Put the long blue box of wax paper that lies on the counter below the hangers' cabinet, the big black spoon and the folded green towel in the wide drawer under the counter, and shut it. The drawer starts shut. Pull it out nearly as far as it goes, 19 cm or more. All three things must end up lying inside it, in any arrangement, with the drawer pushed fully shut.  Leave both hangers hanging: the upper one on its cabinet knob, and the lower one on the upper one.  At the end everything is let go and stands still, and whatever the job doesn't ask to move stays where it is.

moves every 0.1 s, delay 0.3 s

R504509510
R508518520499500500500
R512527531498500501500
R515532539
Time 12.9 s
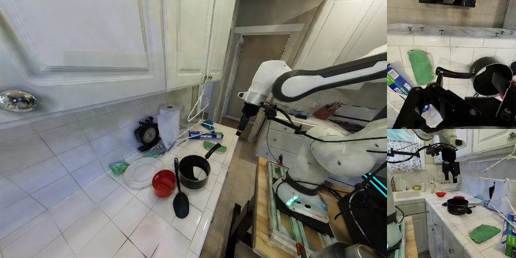C531 R567579377485599498457492410088e675489315

R516535543498499500500
R512527534
R512527533499499499489
R512527535500499500489
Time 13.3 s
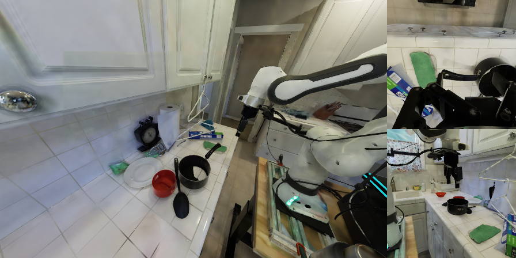C531 R570585384484599496456489411088e673488317

R515530539500499500490
R513525533
R515527534500499500500
R515527536
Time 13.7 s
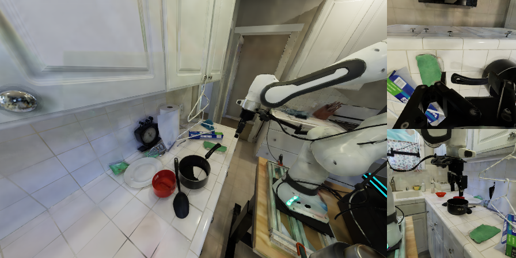C531 R574593392483598494456487411077e667485322

R517530540500499500500
R515524534
R516525536500499500492
R515526537500499500492
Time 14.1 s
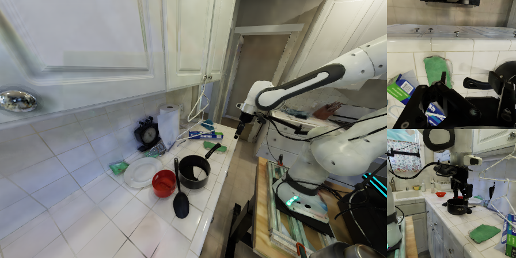C531 R578601400482598493456486411077e662482327

R517529540500499501493
R513524533
R514525533500500501495
R515526534501500501495
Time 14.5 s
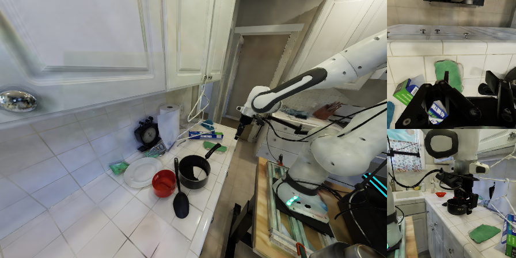C531 R583608408481598493456485411068e656481334

R518528537
R516524532
R518525533502500500500
R520525534503500500500
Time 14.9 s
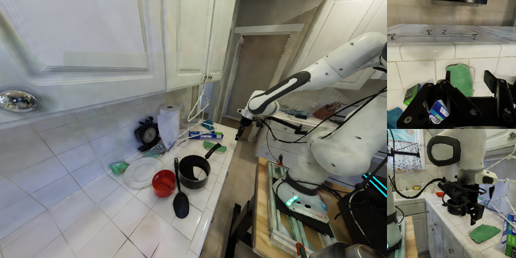C531 R589615415479598492456484412063e649480341

R524528536504500501500
R521523531504500500500
R524524531505500499492
R526525532505500499492
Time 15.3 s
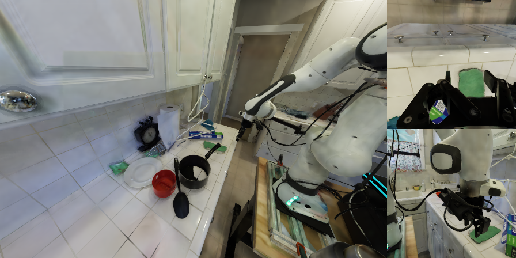C531 R595622423477597493455483412063e642480347

R529527534506500500493
R526523530505500499500
R529525531506500499500
R530526532506500499500
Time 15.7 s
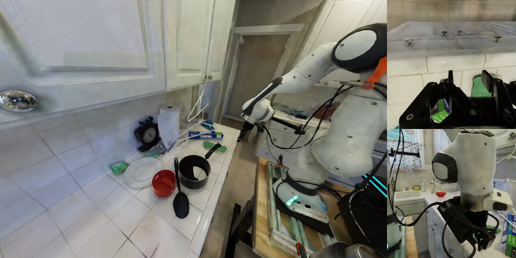C531 R601628429474597497454485412055e633482353

R532529533507501500500
R527525528506500500500
R525528528506500500500
R524531528506500501500
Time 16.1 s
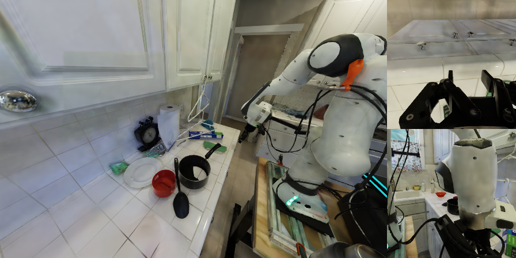C531 R609635436473596502453489413055e623485360

R524534531507500502500
R520529526505500502500
R517534527505500503500
R513537528505499504500
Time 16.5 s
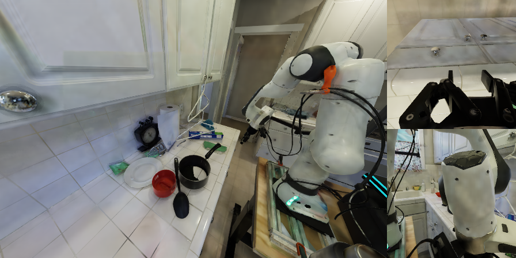C531 R617642442473596509451494413055e617490368

R512542530506499504500
R510536526504499503500
R504540524503499503500
R498543523503499503500
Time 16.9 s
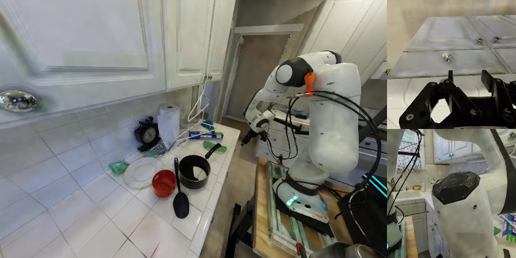C531 R623651447471595514450497413055e613497377

R493548524503499503500
R494540520503499502500
R493539518
R492535516
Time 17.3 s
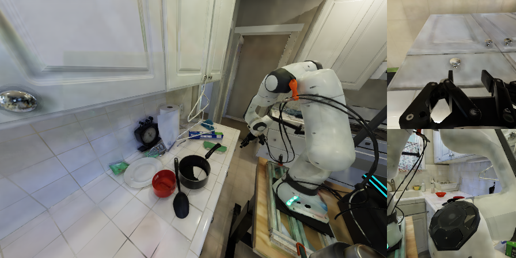C531 R624661452469594516450499413055e610506386

R490531516
R491527515
R494520513
R495516512
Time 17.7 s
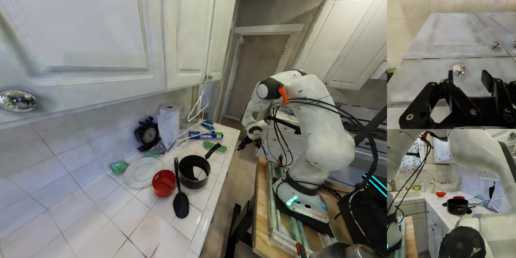C531 R622672454469594517451499413055e607515392

R496514511
R496512511
R496512510
R496512510
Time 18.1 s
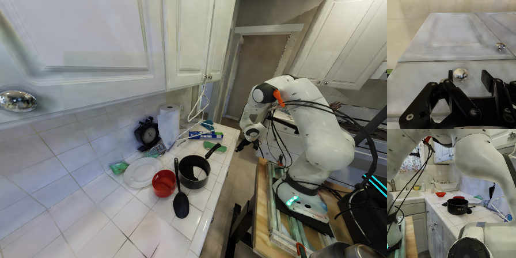C531 R620677455469594517451499413055e605520395

R495512510
R495512509
R496509509
R498506508
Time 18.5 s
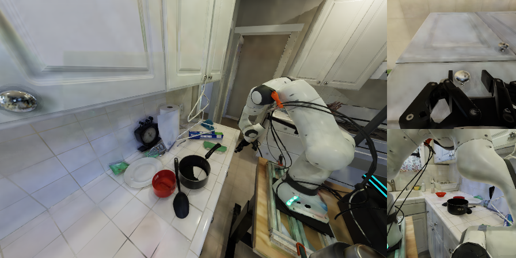C531 R620680456469594517451499413055e604523396

R499504508
R499502508
R498502508
R498502507
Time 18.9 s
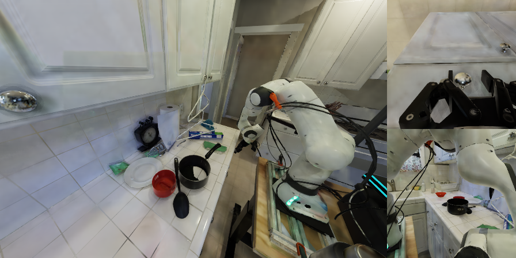C531 R619682457469594517451499413055e604524397

R499502506
R500502504
R500501502
hold
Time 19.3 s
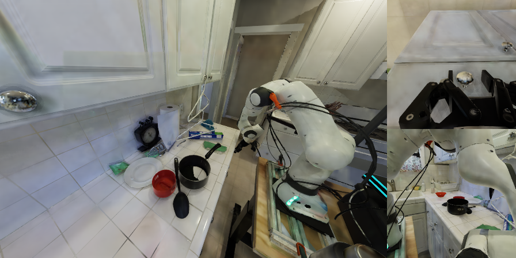C531 R619682458468593518451500413055e604525398

hold
hold
hold
hold
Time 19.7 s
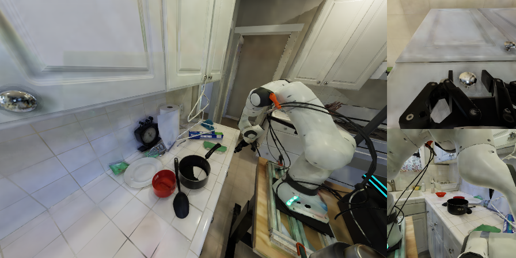C531 R619683459467593518451500413055e605525398

R500499499500500499460
R500499499500500499460
R500499499500500499460
R500499499500500499460
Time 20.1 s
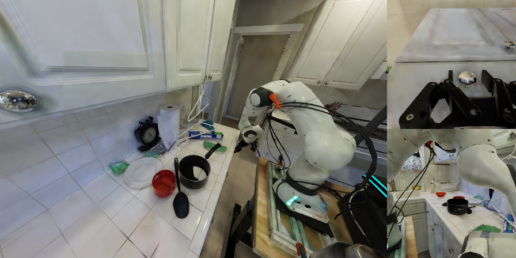C531 R618683459467593518451500413055e605526398

R500499499500500499465
R500499499500500500469
R500499499500500500469
R500499499500500500469
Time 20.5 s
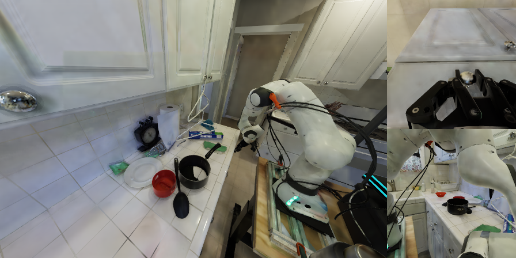C531 R618683459467593518451500413032e605526398

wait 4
R511499493498500497490
R522499487497500495490
R535499479496500493490
R548499472494500490490
R557500467493500488490
R563500463492500487490
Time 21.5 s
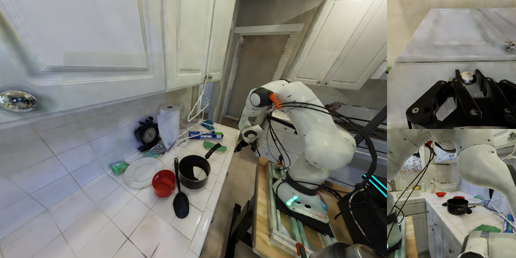C531 R619683459467593518451500413032e605525398

R565500462492500487490
R565500462492500486490
R552500469493500489490
R551500470493500489490
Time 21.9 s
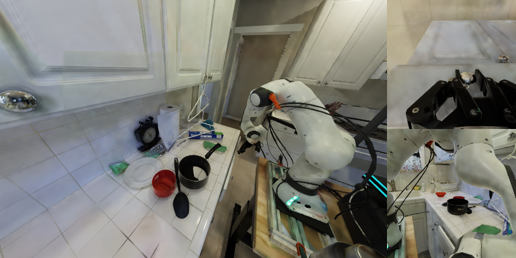C531 R629683453473595515451500413032e605525398

R548500471494500489490
R547500472494500490490
R541500475494500491490
R539500476494500492490
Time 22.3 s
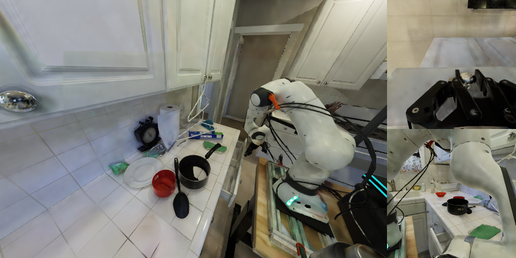C531 R642683446482598510451500413032e606524398

R536500477495500492490
R534500479495501493490
R530500480495500494490
R528500482495500494490
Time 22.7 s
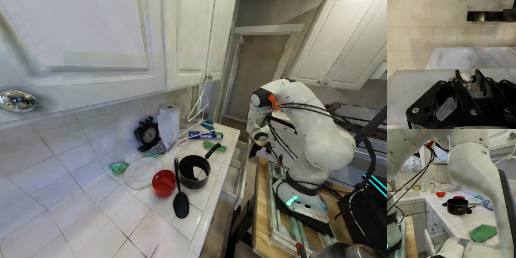C531 R651683441488599507451501413032e606525399

R526500483496500495490
R525500483496500495490
R524500484496500495490
R524500483496500495490
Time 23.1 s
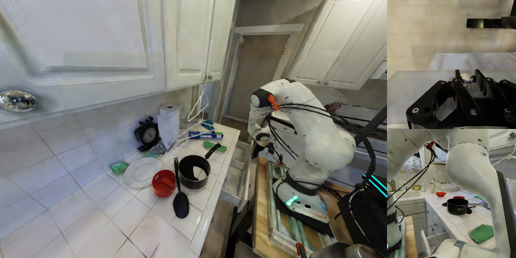C531 R655683439491599505451501413032e607525399

R524500484496500495490
R522500485496500495490
R520500486496500496490
R518500487497500496490
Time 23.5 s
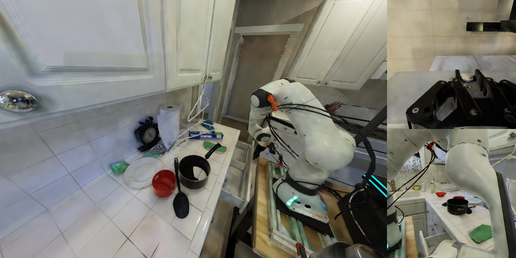C531 R658683437493600505451501413032e607526399

R516500488497500497490
R515500488497500497490
R515500488497500497490
R514500489497501497490
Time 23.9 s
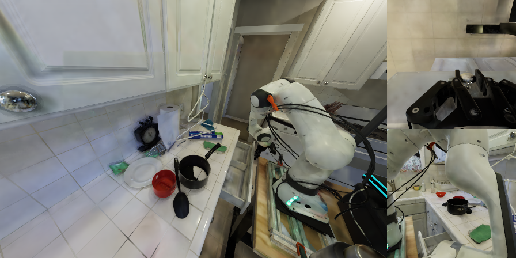C531 R659683437494600504451501413032e607526399

R511500491498501498490
R506500493
R500500497
R495501500
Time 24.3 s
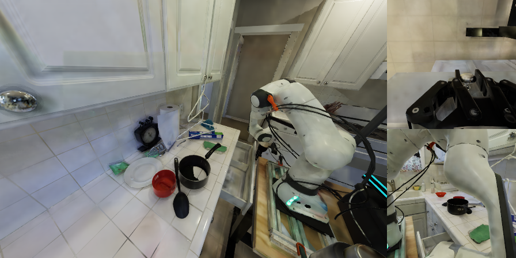C531 R662683435496600502452500412032e607526400

R492501501
R491501502
R491501502
R491501502
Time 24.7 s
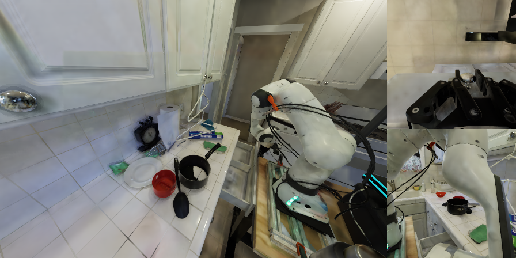C531 R665683433498600501452500413032e609526400

R491501502
R491500502
R491500502
R491501502500501502517
R491501502500501502517
R491500502500501502517
R494499503501500501510
R499497506
R501497506
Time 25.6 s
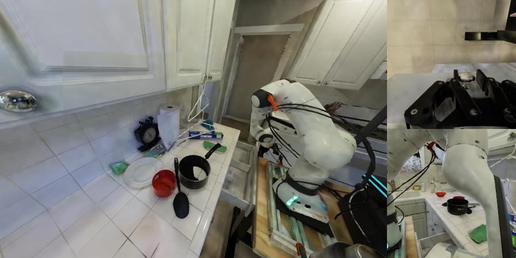C531 R664683433498600501451499413042e608526400

R501497506
R501497506
R501497506
R501497506
R501497505
R500498504
R500487501500499499500
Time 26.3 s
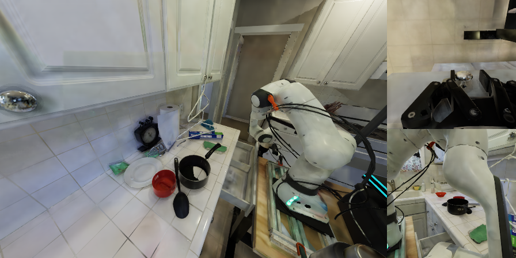C531 R663683433497600501450499413048e608526400

R500476499501499497500
R502458491501500494500
R503445483501501491500
R500434471500503488500
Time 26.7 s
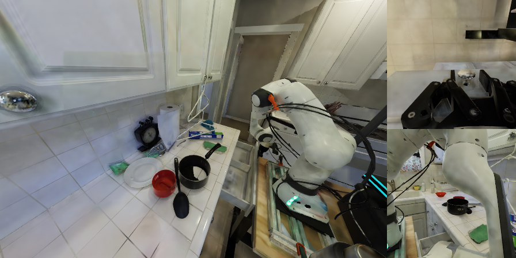C531 R663681434498600502451501413048e608524399

R497429460500506486500
R483433451498509486500
R470439447497511487500
R461456452497510490500
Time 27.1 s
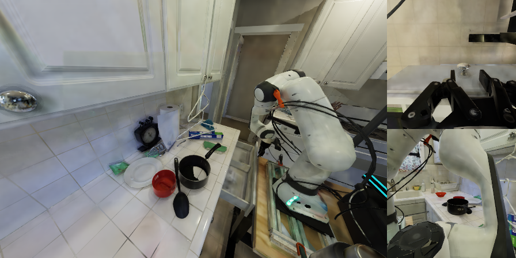C531 R664668432505600504451507413048e605514390

R458470458497509492500
R461480465498508493500
R478487478499507494500
R478492483499506495508
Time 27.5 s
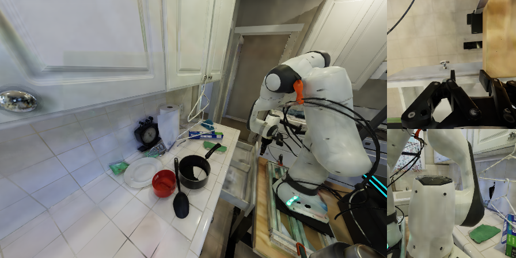C531 R654652420515599500444508417048e600499370

R476495486499507495508e480503467
R470496486499507496507e479504463
R478496491499505495500
R478497491500505494505
